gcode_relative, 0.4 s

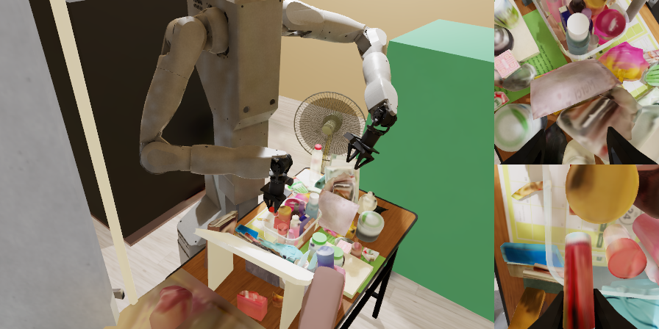R 335 -62 142, -3 -10 -99, 91 40 -7, 22. L 410 256 283, -10 -49 -86, -98 20 0, 49. Base. Camera 1284 -785 1165, -70 44 -57, 54 84 0

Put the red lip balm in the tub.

T1 G91 G1 X-6.8 Y5.9 Z-9.7 A0.3 B0.7 C0.6 S11.8
T2 G91 G1 X0.0 Y0.0 Z0.0 A0.0 B0.0 C0.0 S48.5
